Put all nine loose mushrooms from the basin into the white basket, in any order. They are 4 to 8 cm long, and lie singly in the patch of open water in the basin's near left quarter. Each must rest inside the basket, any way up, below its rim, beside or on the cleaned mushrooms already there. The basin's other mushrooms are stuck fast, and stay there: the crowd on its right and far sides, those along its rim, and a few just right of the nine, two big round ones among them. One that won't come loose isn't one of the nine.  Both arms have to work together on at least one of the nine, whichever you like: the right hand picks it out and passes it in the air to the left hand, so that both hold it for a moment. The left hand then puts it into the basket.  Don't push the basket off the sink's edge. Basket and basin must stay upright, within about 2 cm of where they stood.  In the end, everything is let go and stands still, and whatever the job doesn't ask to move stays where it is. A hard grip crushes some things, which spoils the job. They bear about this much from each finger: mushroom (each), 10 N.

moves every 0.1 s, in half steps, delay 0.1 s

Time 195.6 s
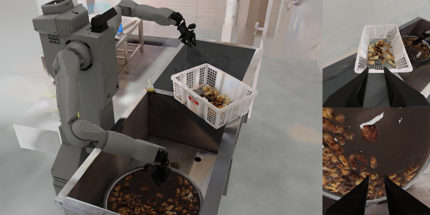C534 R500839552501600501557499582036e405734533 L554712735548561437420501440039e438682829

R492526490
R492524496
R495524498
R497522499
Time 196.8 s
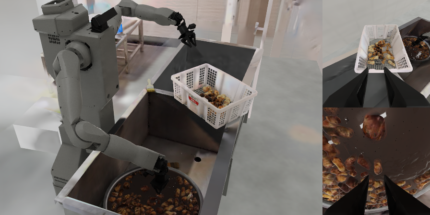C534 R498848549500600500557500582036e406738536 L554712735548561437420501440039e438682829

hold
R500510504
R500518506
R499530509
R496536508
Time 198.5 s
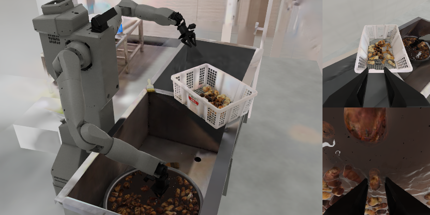C534 R498860551500600501557499582036e409745541 L554712735548561437420501440039e438682829

R499500498500498500495
R497500499500498500495
R497500499498500501492
R499500498500500500492
R502500499500500500492
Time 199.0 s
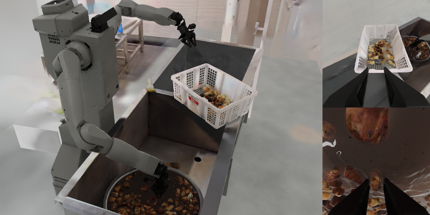C534 R498861551500600500556500583025e409745541 L554712735548561437420501440039e438682829

R502498499500500500493
R500498500500500500495
hold
hold
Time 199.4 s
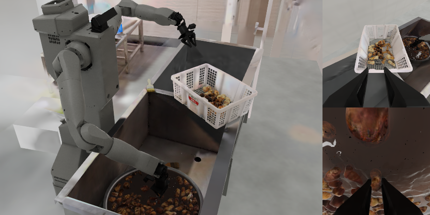C534 R498861551500600500556500583020e409744541 L554712735548561437420501440039e438682829

R501488502
R501474502
R505452509
R508434505501500497500
R520412518504502492500
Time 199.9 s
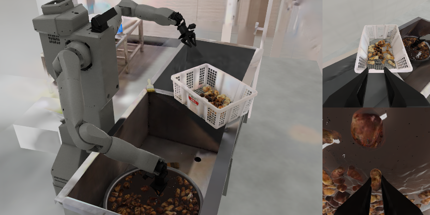C534 R497854554499600501555500583020e407741539 L554712735548561437420501440039e438682829

R523398528503502490500
R526394542504502488500
R528396547508502486500
R525412544509500488500
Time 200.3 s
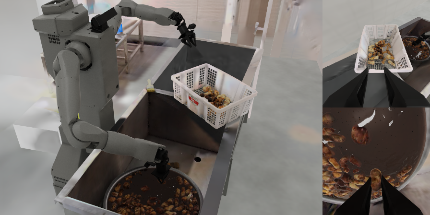C534 R502834562506600505556493582020e404735534 L554712735548561437420501440039e438682829

R521428535505500490500
R511462517502500495500
R503486503
hold
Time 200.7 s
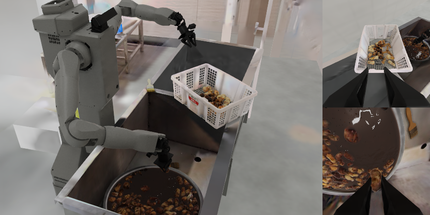C534 R506825567511599507555488582020e403732532 L554712735548561437420501440039e438682829

hold
hold
R505478513500502496500
R513456529504502492500
R523430551507500489500
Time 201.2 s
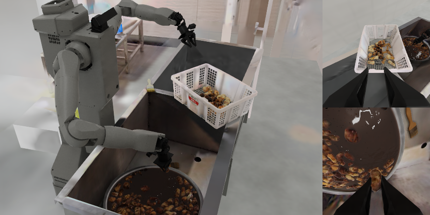C534 R505822569512599508556487582020e403731531 L554712735548561437420501440039e438682829

R535414560508500486500
R542402568509500484500
R540402568509500484500
R535408572509500484500
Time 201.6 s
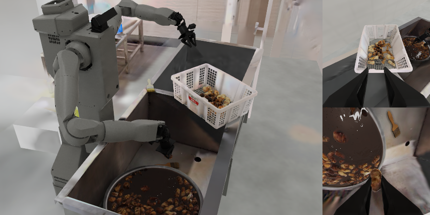C534 R512805582522597514555476580020e404729531 L554712735548561437420501440039e438682829

R536410576509500484500
R538410580507500485500
R541410583509500484500
R541408589511498483500
